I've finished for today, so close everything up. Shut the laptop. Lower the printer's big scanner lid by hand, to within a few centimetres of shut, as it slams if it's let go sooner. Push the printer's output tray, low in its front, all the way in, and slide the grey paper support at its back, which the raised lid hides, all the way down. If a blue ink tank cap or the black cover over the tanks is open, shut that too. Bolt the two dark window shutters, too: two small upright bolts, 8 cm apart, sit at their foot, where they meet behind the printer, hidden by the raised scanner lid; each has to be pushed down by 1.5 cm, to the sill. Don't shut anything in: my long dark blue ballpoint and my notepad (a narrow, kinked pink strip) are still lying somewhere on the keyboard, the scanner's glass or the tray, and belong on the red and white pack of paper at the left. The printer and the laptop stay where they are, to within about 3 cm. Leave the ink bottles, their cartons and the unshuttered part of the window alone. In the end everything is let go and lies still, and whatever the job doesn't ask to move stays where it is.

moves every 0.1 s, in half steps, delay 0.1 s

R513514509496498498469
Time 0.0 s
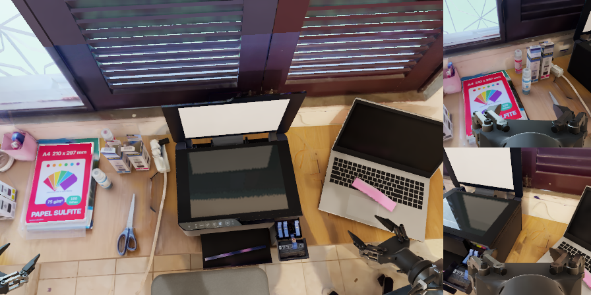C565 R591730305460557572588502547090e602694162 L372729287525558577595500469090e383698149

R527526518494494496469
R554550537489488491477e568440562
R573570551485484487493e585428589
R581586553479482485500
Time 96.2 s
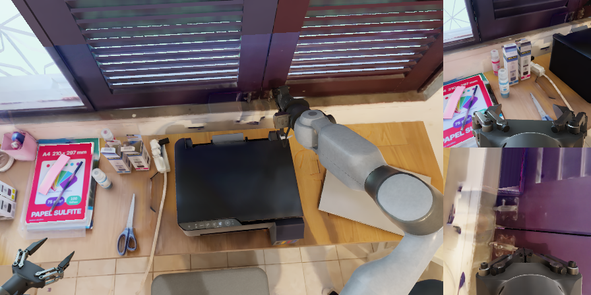C565 R540743422477556579484417554000e589649291 L390739291533557575591500460089e389721155

R504506498
R504506498
R504506498
R504504498
hold
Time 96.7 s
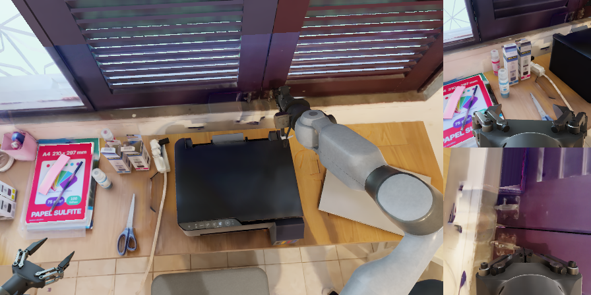C565 R541744422477557579484418554000e589650291 L390739291533557575591500460089e389721155

hold
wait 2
R500504500
R500508500
R500512500
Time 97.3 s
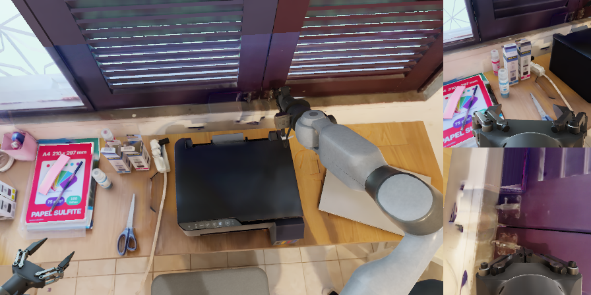C565 R541745422477557579484418555000e589650291 L390739291533557575591500460089e389721155

R498512500
R498512500
R498512500
R498512500
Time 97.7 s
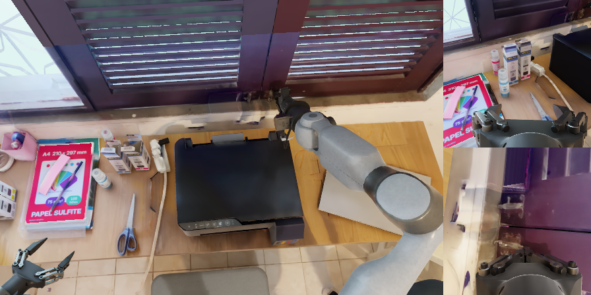C565 R541747422477557579484418555000e589651292 L390739291533557575591500460089e389721155

R498510500
R498512500
R498510500
R498510498
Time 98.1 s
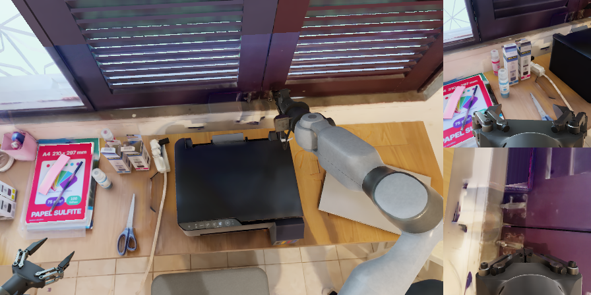C565 R541748422477557579484418555000e588652292 L390739291533557575591500460089e389721155

R498510498
R498512498
R498514498
R496514498
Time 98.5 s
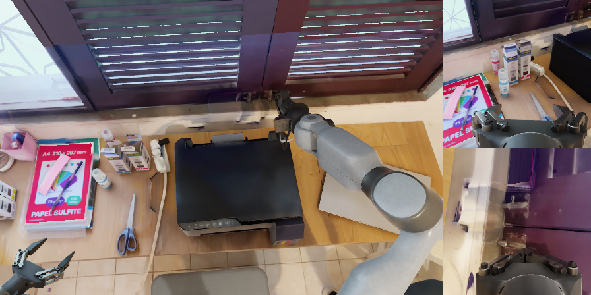C565 R541749422477556579484417554000e588653293 L390739291533557575591500460089e389721155

R496514498
R496514496
R496516494
R496516494
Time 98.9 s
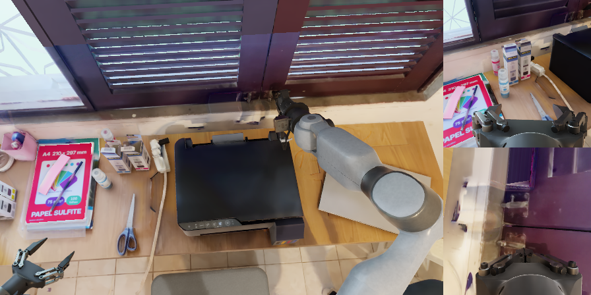C565 R541749423477556580485417554000e589652292 L390739291533557575591500460089e389721155

R496516494
R500500500500500500500
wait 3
R501490486
R502478474
R504458444500502504540
R507444420499504510540
R515446393498514524540
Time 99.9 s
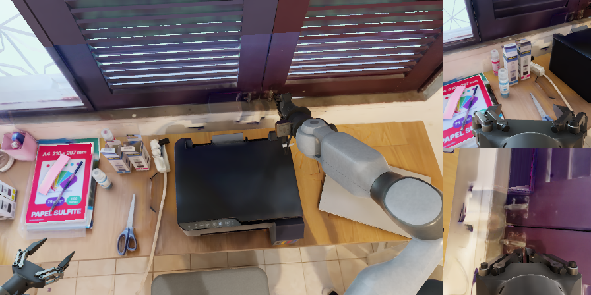C565 R542743413477556579487417555026e596650284 L390739291533557575591500460089e389721155

R524456377496522536540
R523468361493524544540e623548365
R527466359495526548539e622580347
R525466359497526550524
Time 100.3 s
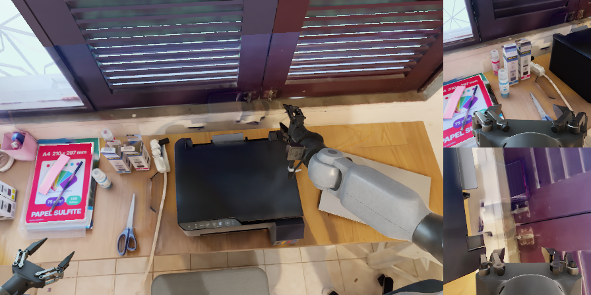C565 R547737387476553581518420558079e615657260 L390739291533557575591500460089e389721155

R525466359497528550511
R520466369497526548500
R514464381499524548500
R509466418502518538500
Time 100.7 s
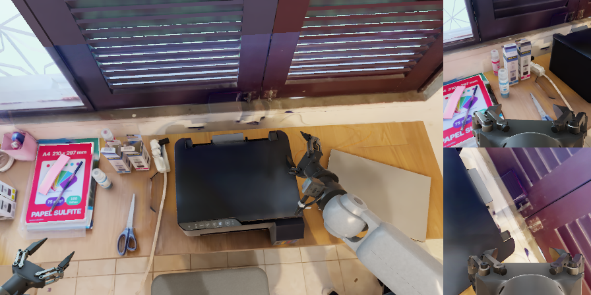C565 R553733361476550583548432555089e628685229 L390739291533557575591500460089e389721155

R509474446500514526500e477586412
R508490474499506512500e492518461
R501498490
hold
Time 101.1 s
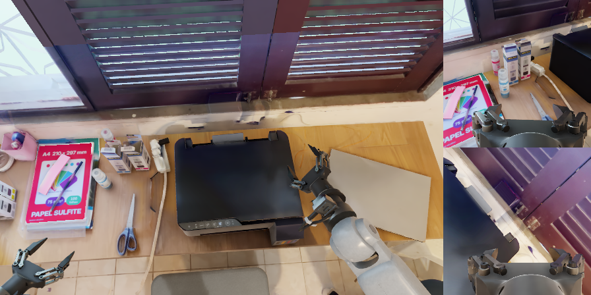C565 R554730354475547584558438552089e625703215 L390739291533557575591500460089e389721155

hold
hold
hold
hold
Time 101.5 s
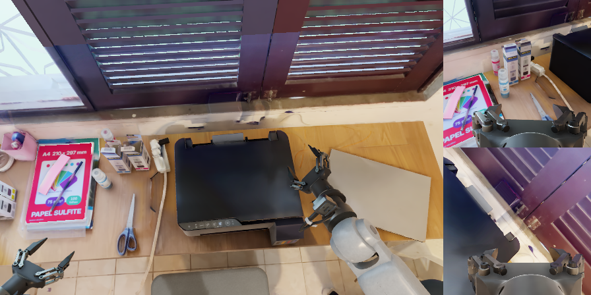C565 R554730354475547584559438552089e625703214 L390739291533557575591500460089e389721155

hold
hold
hold
hold
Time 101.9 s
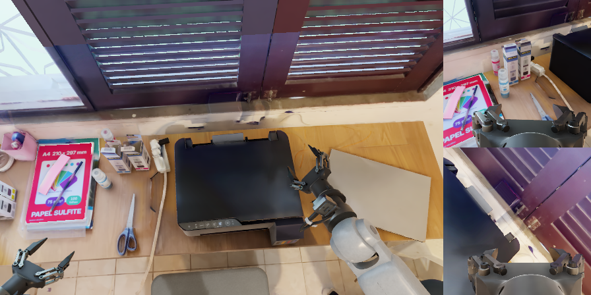C565 R554730354475547584559438552089e625703214 L390739291533557575591500460089e389721155

hold
hold
hold
hold
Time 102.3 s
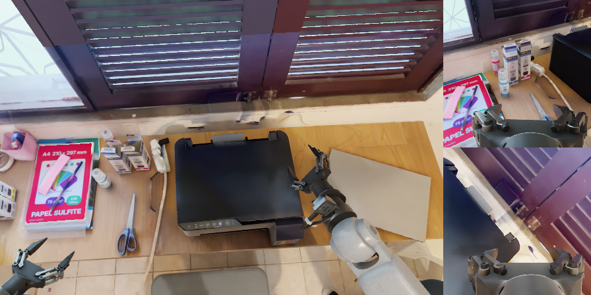C565 R554730354475547584559438552089e625703214 L390739291533557575591500460089e389721155

done
